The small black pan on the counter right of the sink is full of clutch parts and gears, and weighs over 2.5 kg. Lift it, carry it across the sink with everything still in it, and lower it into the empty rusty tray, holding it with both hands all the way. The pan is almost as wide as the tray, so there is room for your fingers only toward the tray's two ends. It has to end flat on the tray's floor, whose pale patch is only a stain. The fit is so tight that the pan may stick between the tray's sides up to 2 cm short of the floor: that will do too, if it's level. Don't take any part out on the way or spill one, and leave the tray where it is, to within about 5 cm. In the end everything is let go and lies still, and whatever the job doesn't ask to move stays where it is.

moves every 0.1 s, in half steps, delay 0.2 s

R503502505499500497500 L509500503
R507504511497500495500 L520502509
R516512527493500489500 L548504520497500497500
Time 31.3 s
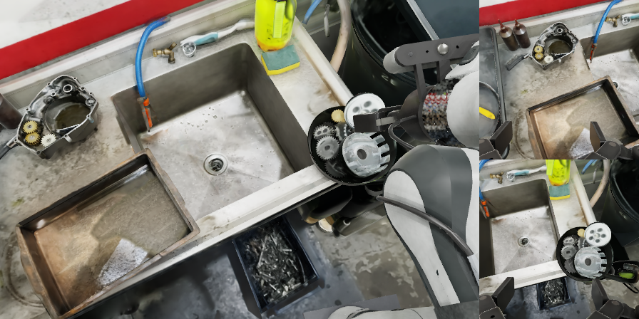C567 R561640330490588547598501519089e571596180 L391642299493588546598498518089e434597155

R525516540491500484500 L576506532496498494500
R538522561486500478500 L611510548492498491500
R550526576482498473500 L635514558489498490500
R565536589476496471500 L656518569486496487500
R572544598473494468500 L670520578482496483500
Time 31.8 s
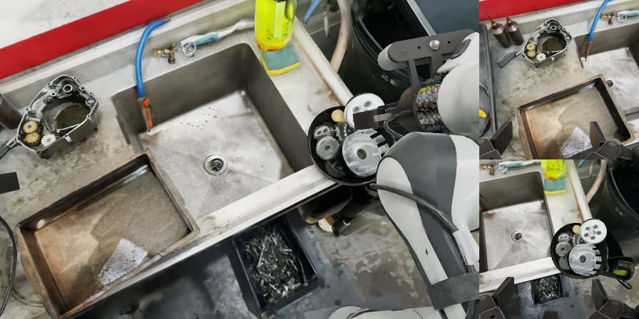C567 R564644334497591542598494519089e570590188 L404645303495590543598497519089e433594158

R582552601470494469500 L684524587479496482500
R586558601468494470500 L693532592477496480500
R591564594469492473500 L698540594475494479500
R595568589470492477500 L702546596474494478500
R595572581472492484493 L703552594474494478493
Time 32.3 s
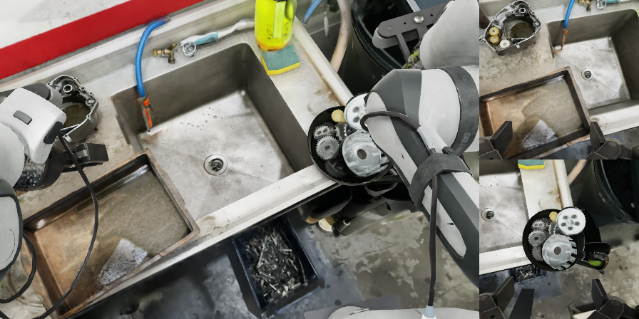C567 R578655348513596525595481524089e566575212 L437651315502594533597490523089e430582174

R597574575476492490493 L703556592474494478493
R600576567482490498483 L704562590474494478482
R600580561486490504489 L705568588474492478489
R598584554491492514477 L703574585475492479476
R589588549495492521487 L702578583475492479487
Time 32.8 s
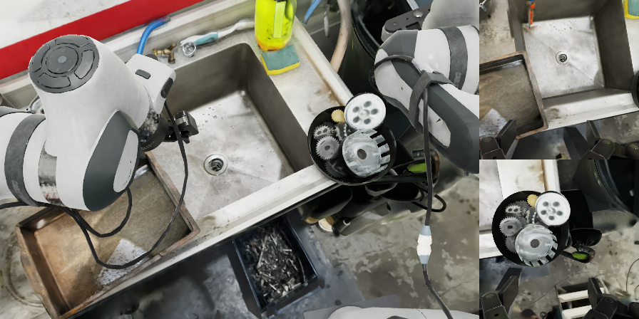C567 R597673360516598510593481532071e568570241 L477665330512598517594483529072e431572209

R582592545502492530475 L696586581478494484474
R578596543505492535486 L692592582479494487486
R571600539509492537475 L688600580482494490474
R568604538513492538487 L684606579484494490485
R555606538513492536481 L671612575486496491479
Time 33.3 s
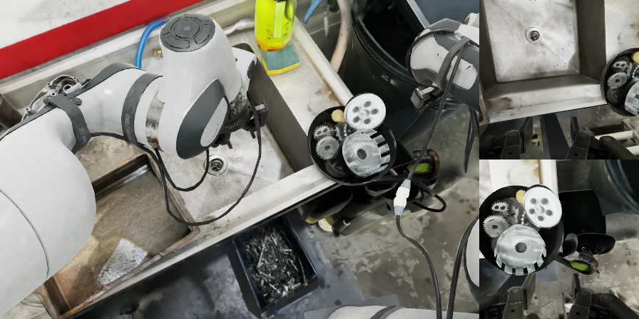C567 R610690365497599510593500536045e572573258 L508681340520598506591479535045e434576240

R545608536514494534491 L660614571489496494490
R528602537515494530489 L636614565492496497488
R515596537514494526500 L620614557
R499582535512496521500 L596606547
R490570537511496516500 L577598541
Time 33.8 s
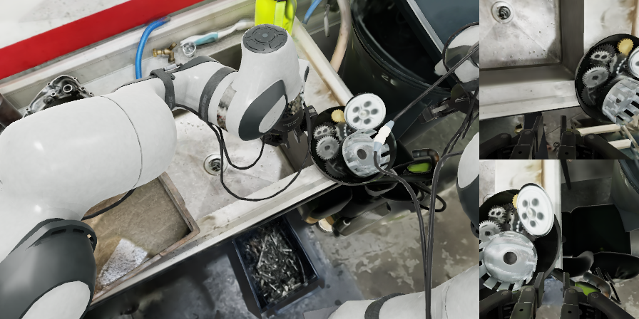C567 R618712368472594518590519540022e578580276 L538706348525597497590478539021e444595269

R487552533509498511500 L552578532
R488540530508498507500 L537564529
R494526525507500504500 L523540525506498502500
R497514522506500502500 L516522522506498502500
R500506519506500500500 L510506520505498504500
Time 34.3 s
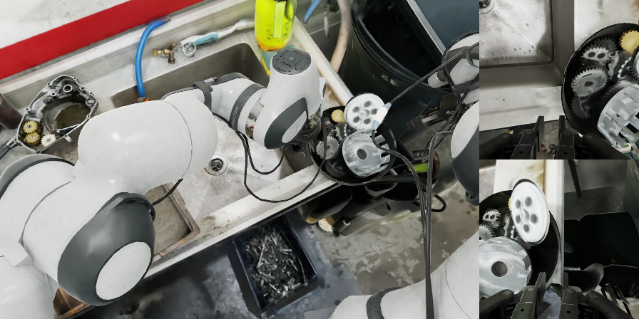C567 R615722371466592519588524542022e582585284 L546722350525597496590478539021e451607277

R502500518506500500500 L507496517505498504500
R504498514506500500500 L505494516505498504500
R504496514 L504494514505498504500
R504496512 L502494513505498504500
R504496512 L502496513505498504500
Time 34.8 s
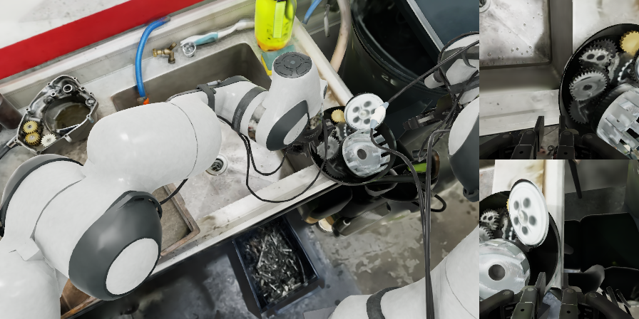C567 R615723371466592519588523542022e582586285 L547723351525597497589478539021e452609278

R503498509 L503496509
R502500507 L503498505
R501500504
hold
hold
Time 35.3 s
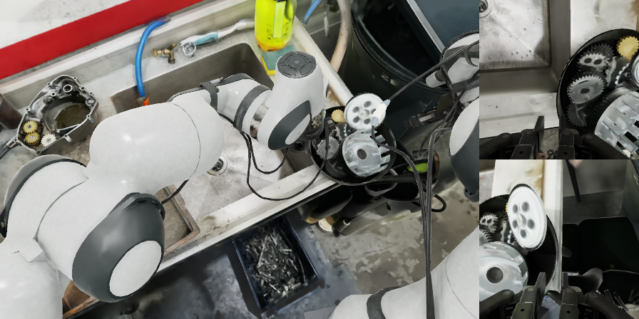C567 R615723373466592522588523542022e582586286 L548722353524597499589478539021e453610277

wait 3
R498512506 L505510504
R496524511 L510522508
R490544518 L516544510
R484562522 L520564509
R480570521 L523572508
R478570520 L527572507
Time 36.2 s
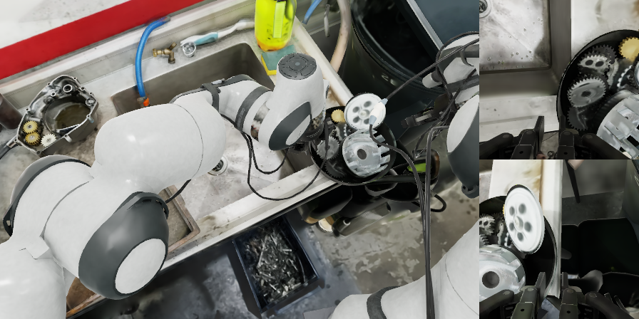C567 R614727375466591522588522542022e583589289 L548727353523597499590479539021e454613279

R484556516 L523560506
R487542513 L521546507
R492530510 L516532508
R493522508 L512522508
R493518508 L510518508
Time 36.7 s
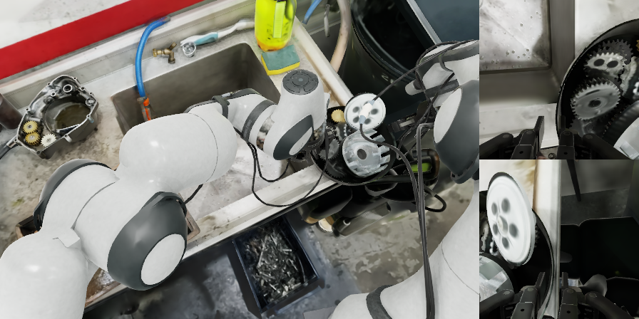C567 R610739378466592521588523542022e584594295 L551739353523597498590480539021e458621281

R493518508 L510520508
R493520508 L511522506
R493522508 L513524506
R494522506 L513524504
R494522506 L513522506
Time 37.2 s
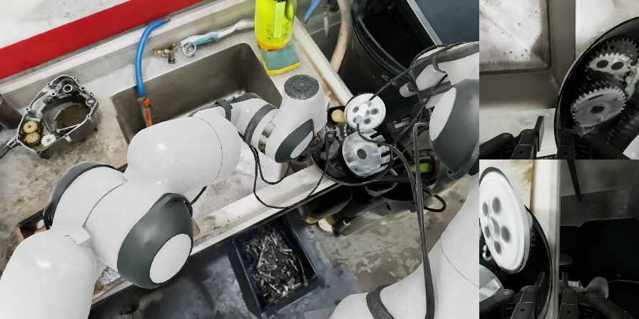C567 R608743379466592521588523542022e584597298 L552743353523597498590480539021e460625282

R492516504 L509518505
R493512502 L507514504
R496506501 L505506504
L503502503
L503498503
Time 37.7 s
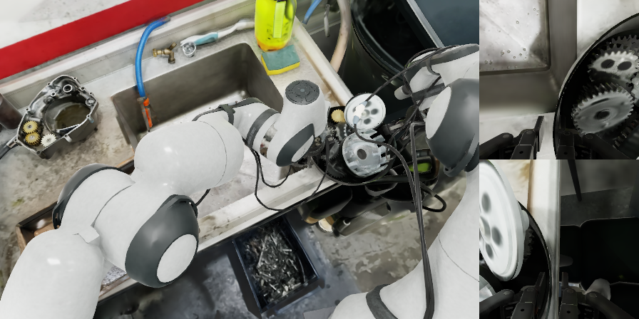C567 R607747379466592521588523542022e585599299 L553747353523597498590480539021e461627282

L503498503
L503498503
L503498503
hold
hold
hold
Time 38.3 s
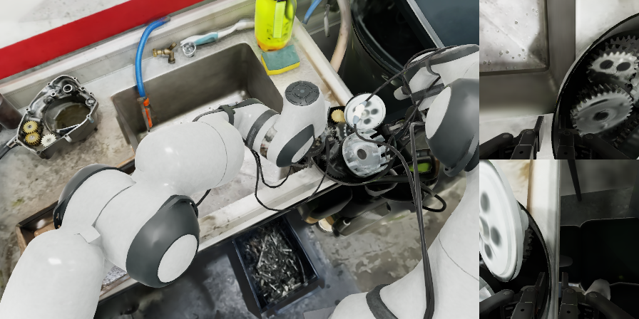C567 R607747379466592521588523542022e585599299 L553747354524597499589479539021e461628282

hold
hold
R500498500500500500477 L500498500500500500479
R500498500500500500477 L500498500500500500479
R500498500500500500479 L500498500500500500480
R506498500501502498492 L493502496497500501495
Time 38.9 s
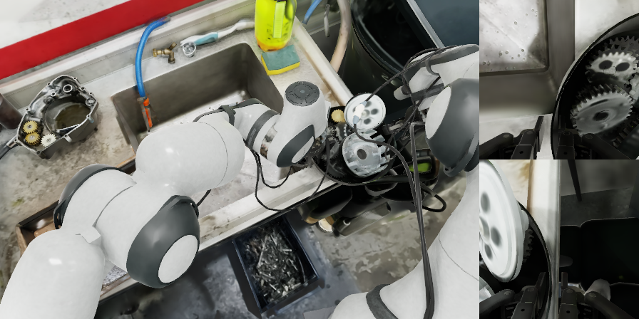C567 R606746380466591521588523542007e585599299 L554747354524597500589478539005e461627282

R507498498500502500493 L492502497497500501495
R507498498500502500493 L493502496497500501495
R507498498 L492502497
R507498498 L493502496
R507498498 L493502496
R507498498 L492502497
R487496494499500502493 L510490501501500498495
R468494489499498504493 L525476506502500494495
R458486488498496506493 L536460512504500493495
R449476489497496508493 L547442518507500492495
R448462487497496508493 L545428515507500492495
R446446484497496508493 L544412513507500492495
R447434482497496508493 L542402512506500489495
R445424481496496507493 L540390512506500489495
R443416481496496507493 L539382511504498489495
R441412480496496507493 L537376510504498489495
R439418480495496509493 L535380508502498488495
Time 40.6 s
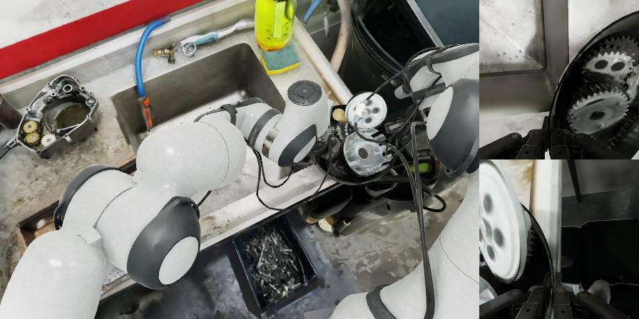C567 R607743380466591523588522542007e584597298 L555744354524597500590478538006e461626281

R439424480493496508493 L536386506502498488495
R438436477492494510493 L535398503502496488495
R438446477490494509493 L535408503501496485495
R436454478490494509493 L535416503501496485495
R437458479490494509493 L535420503501496485495
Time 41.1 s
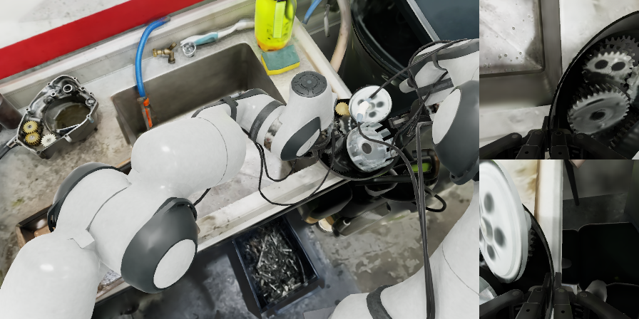C567 R607737380467591524588521542007e583594295 L555738355523597501590478538006e461623280

R437458479492494510493 L534420505501496485495
R437458479492496510493 L534418505503496486495
R437456481492496510493 L534418505503496486495
R437456481492496510493 L535418508503496486495
R439456481492496510493 L535418508503496486495
R438456483492496510493 L535418508503496486495
R417454476492494512493 L538408506506498483495
R398454470492492512493 L543400504506500481495
R380446462492492512493 L523390495508500482495
R365436457494492513493 L508382490509502480495
R340424448494492511493 L484372480511500480495
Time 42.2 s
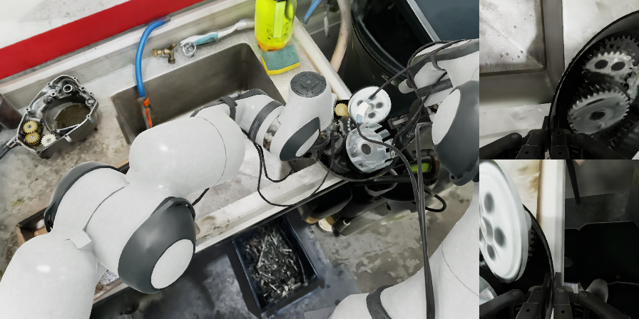C567 R605737379467592523588521542007e581592293 L553737353523597500590479538005e458619280

R322416440494492511493 L463366473511500480495
R300410430494490511493 L440360465512498483495
R284408421492490512493 L424356457511498485495
R271408414492490512493 L409358450513498486495
R265410408492490510493 L403362448513498486495
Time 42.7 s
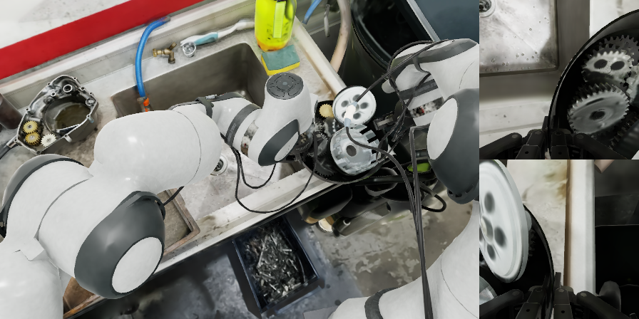C567 R589730374467592522587521544007e575585286 L538731348523597500590479539005e449606276

R264414406492488510493 L400370447515496486495
R264420404493488508493 L399376449516496489495
R267426402495488509493 L398386453518496489495
R271430404495490509493 L396392457520498492495
R271434404495490509493 L395402460519498494495
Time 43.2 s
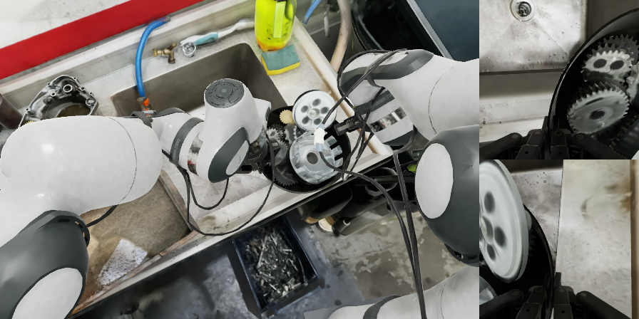C567 R559722365466592519585521547007e566577274 L508722337523597500588480542005e436588262

R273438404495488509493 L394408464520498496495
R274442407495488509493 L393416468520498496495
R274446407497488509493 L390422469520498498495
R274452407497488508493 L387428472518496498495
R271458408496488507493 L382434473518496498495
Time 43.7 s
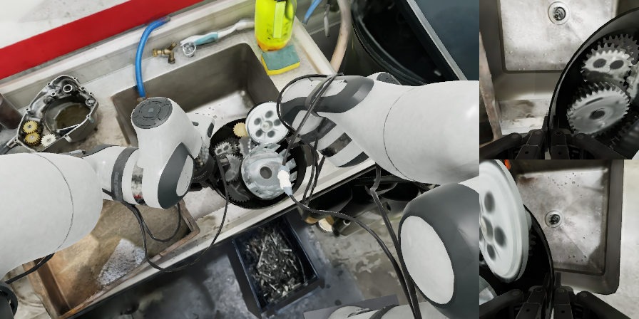C567 R525718353466592517584522550007e558574265 L476718323522598500587481545005e429576243

R271462410495486509493 L380438474516496497495
R268464413495486509493 L377440476516496497494
R268466411495486509493 L377442476516494497494
R266466411495486509493 L375444477516494497494
R269464409496484507493 L375446477514494496494
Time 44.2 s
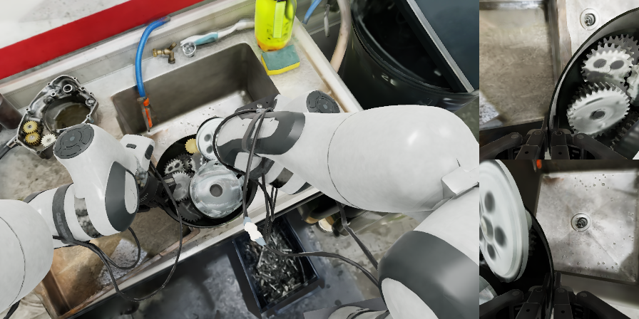C567 R495718342466593516582521553007e550574263 L447718311521598501586481547006e427571228

R269464407496484507493 L375446477514494496494
R275466409496484507493 L376452479514494496494
R281468409498486506493 L378456480513494498494
R289472412498486506493 L385462484511494498494
R297474413498486506493 L388468488511496498494
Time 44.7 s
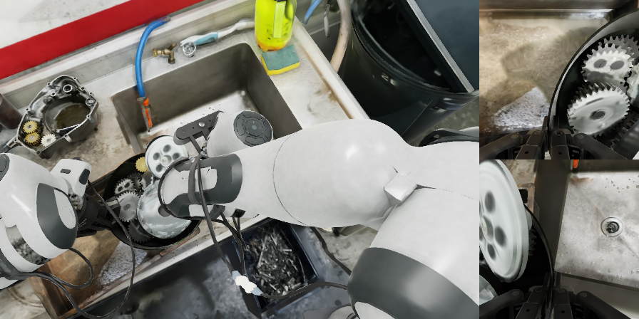C567 R469719332466593514580522555007e543577266 L421719299523597501584480551006e425570219

R312474418498486506493 L401472494511496499494
R324474422501488504493 L410474499511498499494
R345470427501488504493 L427474509510500501495
R363468431501490504493 L442474516510502501495
R388466439501490504493 L464472526510502501495
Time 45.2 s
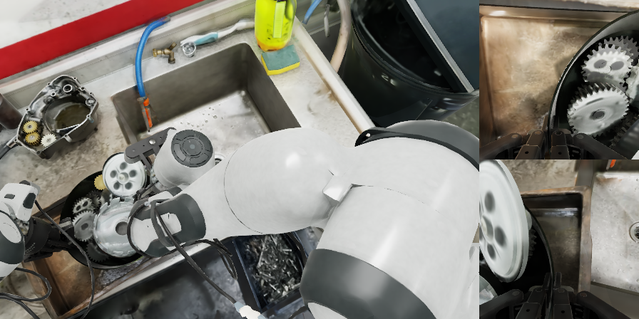C567 R446721324466593512579522558007e533581268 L399721289523597502581479555005e422570218

R405462445501490504493 L480470535510502501495
R420460450501492504493 L494466542510504501495
R429458453501492504493 L502464545510504501495
R431456454500492506493 L506464546508504501495
R433456454500492506493 L506462546508504501495
